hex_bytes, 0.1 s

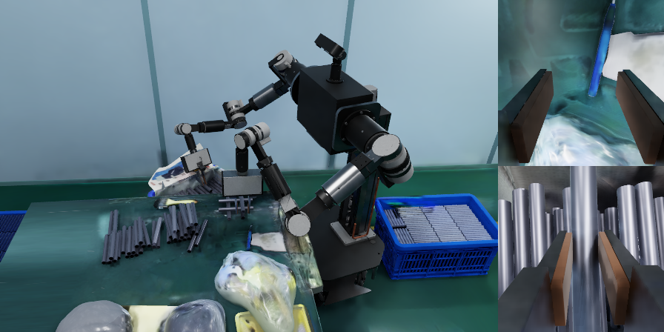R -234 1349 1819, 29 88 -38, -80 1 -59, 14. L -23 1028 1220, 0 100 0, 100 0 9, 36. Camera 1674, 0 56 83, 100 0 0

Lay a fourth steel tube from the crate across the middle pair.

93781C7317D480184CFFF8008008008008008007EE
